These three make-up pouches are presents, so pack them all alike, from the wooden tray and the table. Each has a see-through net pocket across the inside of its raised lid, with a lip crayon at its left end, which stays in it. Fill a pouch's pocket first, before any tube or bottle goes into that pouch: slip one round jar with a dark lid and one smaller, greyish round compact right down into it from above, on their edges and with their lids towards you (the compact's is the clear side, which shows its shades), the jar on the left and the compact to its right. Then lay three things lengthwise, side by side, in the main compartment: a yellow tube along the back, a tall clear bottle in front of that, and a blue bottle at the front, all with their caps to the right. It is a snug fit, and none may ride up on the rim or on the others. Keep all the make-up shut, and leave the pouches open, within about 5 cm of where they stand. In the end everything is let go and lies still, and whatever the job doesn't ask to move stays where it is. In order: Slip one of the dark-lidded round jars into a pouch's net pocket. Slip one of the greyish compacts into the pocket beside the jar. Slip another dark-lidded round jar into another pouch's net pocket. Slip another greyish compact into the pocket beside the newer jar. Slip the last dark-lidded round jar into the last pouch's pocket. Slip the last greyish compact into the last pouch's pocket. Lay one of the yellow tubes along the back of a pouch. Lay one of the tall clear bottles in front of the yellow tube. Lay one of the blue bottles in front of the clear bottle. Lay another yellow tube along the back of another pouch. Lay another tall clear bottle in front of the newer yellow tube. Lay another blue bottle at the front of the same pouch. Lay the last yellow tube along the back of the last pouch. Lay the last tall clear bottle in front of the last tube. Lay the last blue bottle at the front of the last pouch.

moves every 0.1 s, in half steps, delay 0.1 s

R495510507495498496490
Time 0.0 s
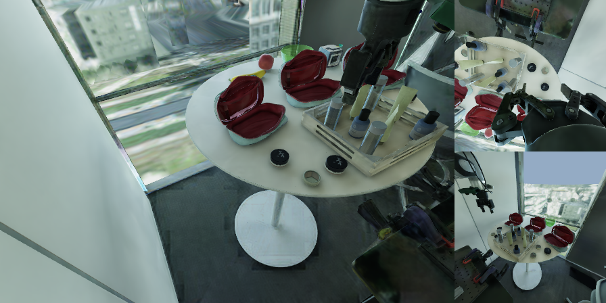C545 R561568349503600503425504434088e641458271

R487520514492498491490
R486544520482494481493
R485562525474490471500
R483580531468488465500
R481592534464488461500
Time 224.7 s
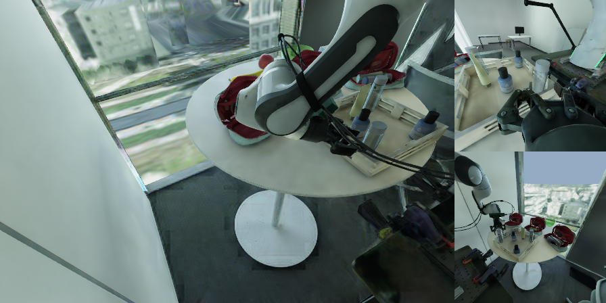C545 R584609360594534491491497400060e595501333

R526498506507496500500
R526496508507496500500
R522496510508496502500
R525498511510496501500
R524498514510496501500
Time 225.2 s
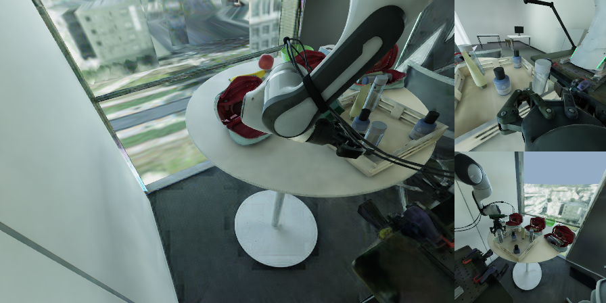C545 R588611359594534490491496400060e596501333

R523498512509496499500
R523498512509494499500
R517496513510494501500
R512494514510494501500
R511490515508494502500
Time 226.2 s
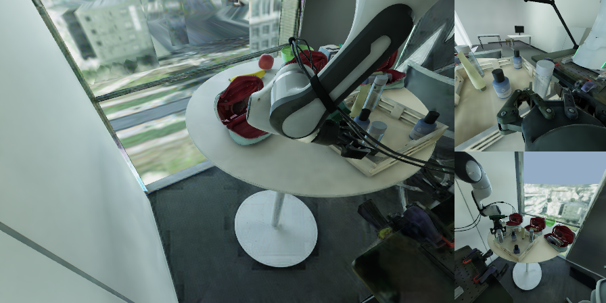C545 R591611360594534492492498400060e597499333

R502496503504498500460
R500498500502498499460
R499500498502500499460
R497502499500500500460
R497502499500500500464
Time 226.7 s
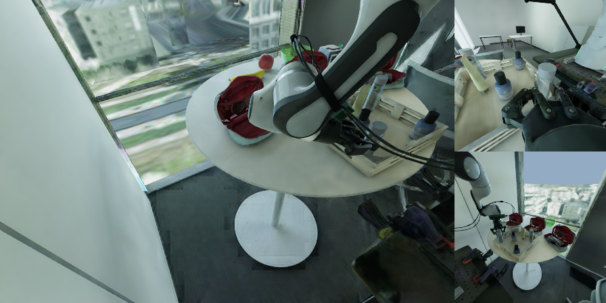C545 R591611360594534493493500400035e598497332

R497502499500500500466
R497502499500500500466
R497502499500500500466
hold
hold
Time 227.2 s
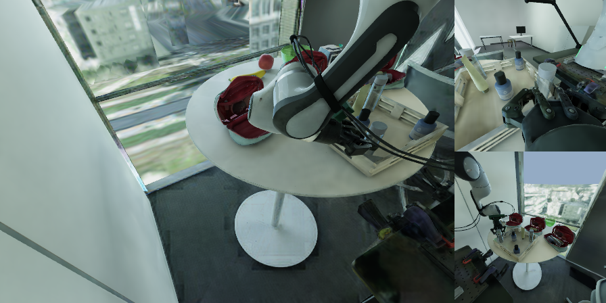C545 R591610360594534494493500400035e598495331

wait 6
R501488497
R506476494
R507448505500498507490
R511422512500496512490
R510398529500490523490
R511382542498486533490
R508376558499482542490
R509376567498478545490
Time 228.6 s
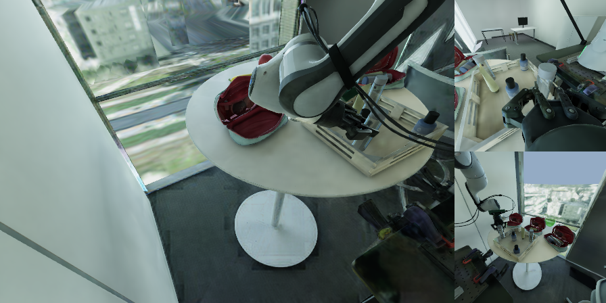C545 R589598367588548499497502400035e605485325

R511380570499476547490
R514386568499474547490
R516404567500476544490
R518422566499478542490
R519448545497482532490
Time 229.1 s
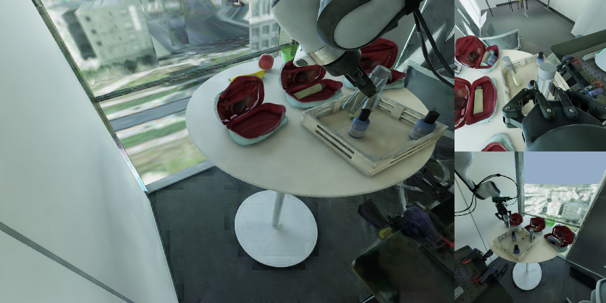C545 R587580384568572512510507401035e619469312

R515470549496484530490
R511486558496484533490
R507494556495486528490
R509496567495484531490
R506496575496484533490
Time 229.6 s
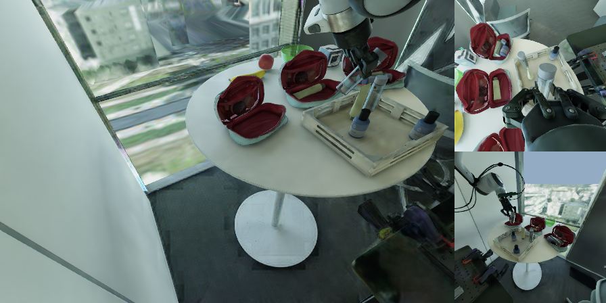C545 R587577396551584519518512402035e626465306

R504496567496484530490
R505494573497484532490
R503494577498484533490
R501492569496484530490
R502498575497484532490
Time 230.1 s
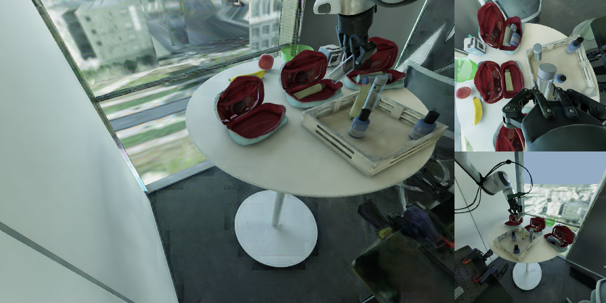C545 R587577411530592524523517404035e630465308

R497502583497482534490
R495506575497484532490
R494526577498482533490
R491544579498480536490
R490546566497484532490
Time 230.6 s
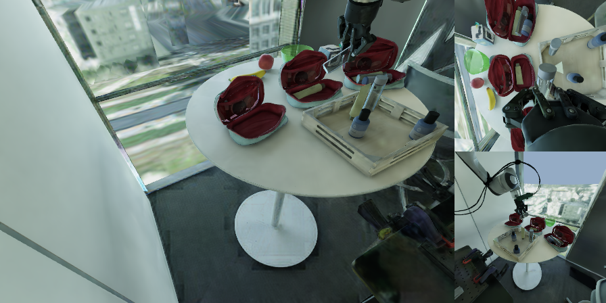C545 R586578424509596528528524407035e633466312

R491560565497484532490
R487568565498482533490
R484562560498482533490
R482566564499482535490
R478568570500482537490
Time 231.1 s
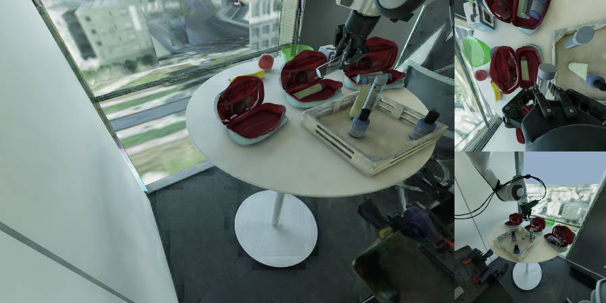C545 R586589433488595528530530410035e638472323

R476562570499482535490
R475568572499482535490
R475570572500482537490
R475566568502484536490
R478562561502486531490
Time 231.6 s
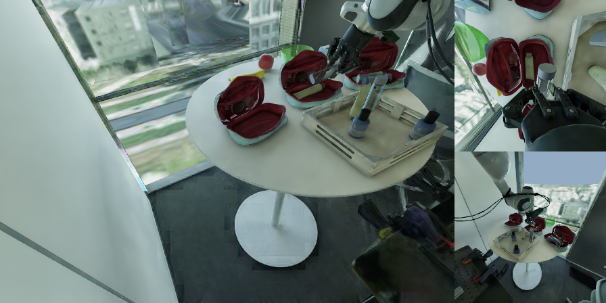C545 R584602442468591526532537413035e646482335

R480554553502490527490
R479542544501490522490
R480532537502492520490
R483520531502494515490
R488514523500496512490
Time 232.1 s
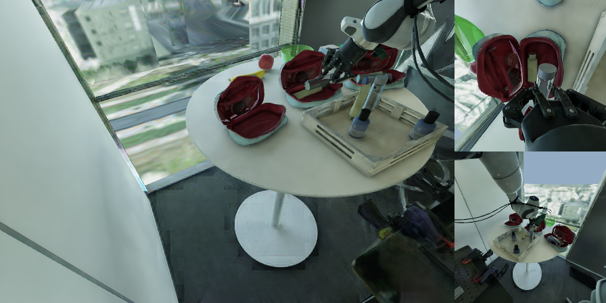C545 R583611447458587525532540414035e653493344

R493512516501496509490
R495510512501496509490
R499512510502496508490
R501512509502496508490
R501512506501496506490
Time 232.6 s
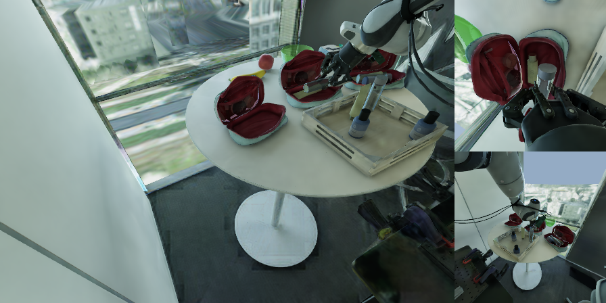C545 R583614447457587526531541414035e655496346

R500506507500496507490
R497502506500496507490
R495498507501496506490
R496496509501498506490
R496496509501498506490
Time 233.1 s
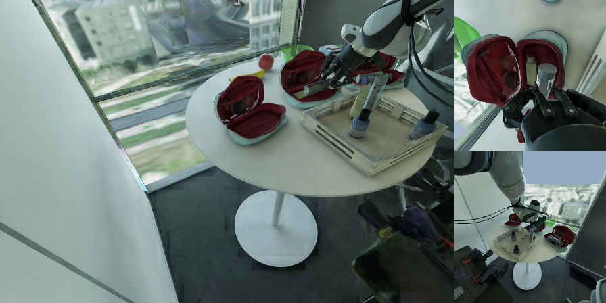C545 R584615447456586525531541414035e656497346

R495496507500498504490
R497498506
R497498506
R498500504
hold
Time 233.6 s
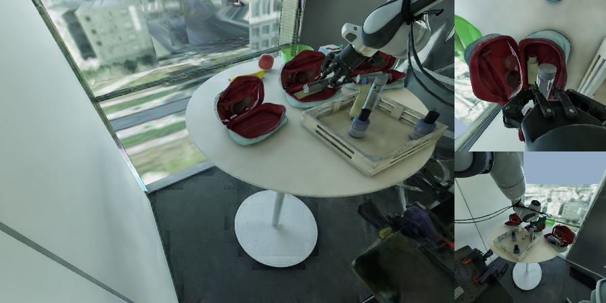C545 R583615448454585526531542415034e656498347

hold
hold
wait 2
R498508504
R495516512
R494532517
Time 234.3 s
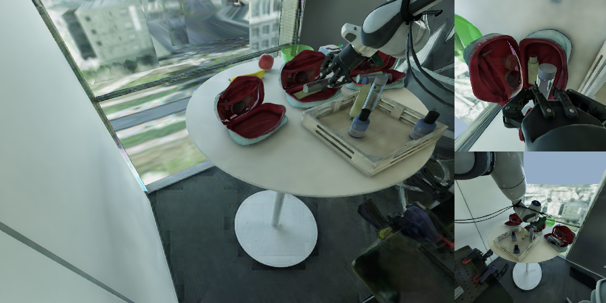C545 R583615449454585525531542415034e656499347

R494548522
R498554517
R500552512
R500542512
R498530513504502495490
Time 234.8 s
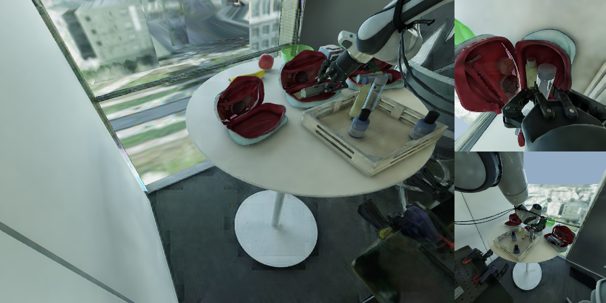C545 R582622450453585523531541414034e656504350

R496520521507502496490
R493514527507502496490
R493510525507500496490
R496508525504500495490
R499508526504500495490
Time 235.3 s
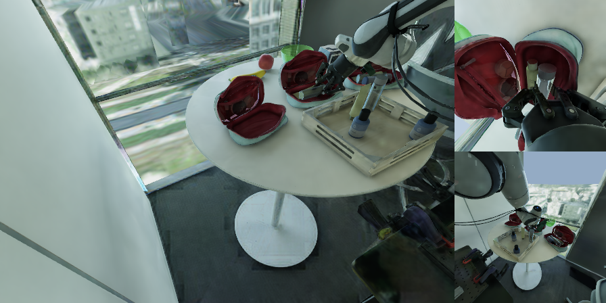C545 R581624452453585524530542414034e655507352

R500508523504500495490
R499506522503500494490
R498502517501500495490
R498502513
R501504509
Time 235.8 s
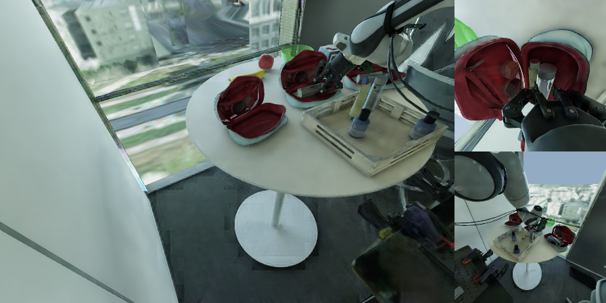C545 R580623455453584525530543415034e654508352

R503506505
R504508502
R504510502501500495514
R502508503501500495510
R502504503500500496510
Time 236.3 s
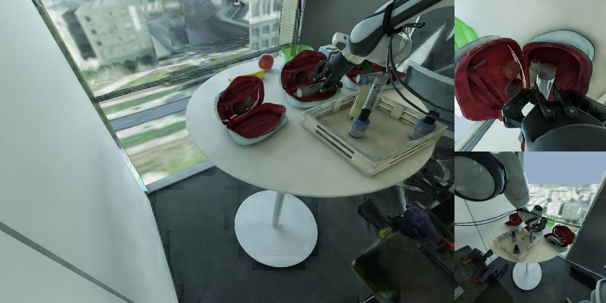C545 R580624456454585525531543415041e653508353

hold
hold
hold
hold
hold
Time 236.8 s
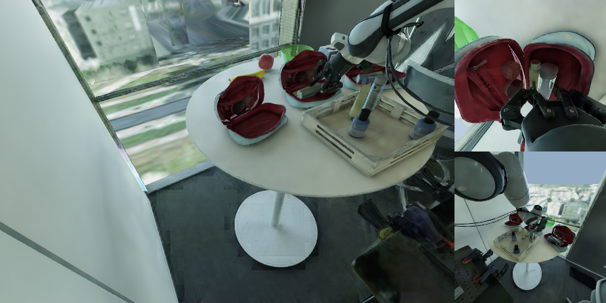C545 R580624456455585526532542415044e652508353

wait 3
R502490492
R504482484
R510456481501502497500
R514432476
R519410466503504485500
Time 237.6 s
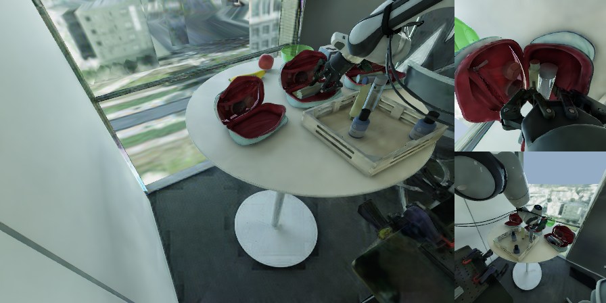C545 R580622457455585526531542415044e650505351

R525400455501506474500
R524412433502508460505
R523428415501512451505
R513450398503514445500
R508466387503514445500
